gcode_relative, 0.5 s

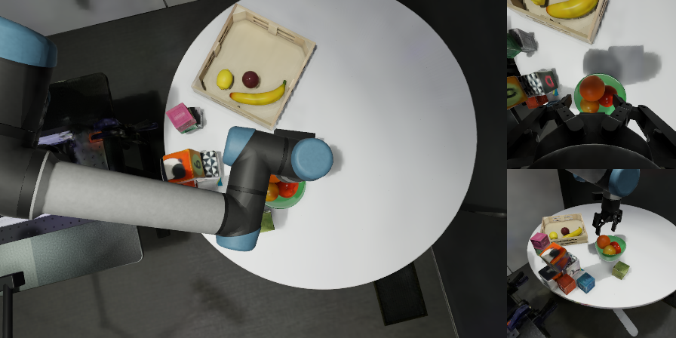R 644 -151 147, -13 4 -99, 94 -31 -14, 85. Camera 562 -201 990, 2 8 -100, 97 -22 0

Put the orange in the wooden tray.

G91 G1 X-0.5 Y4.6 Z-22.1 A0.0 B0.0 C0.0 S84.7
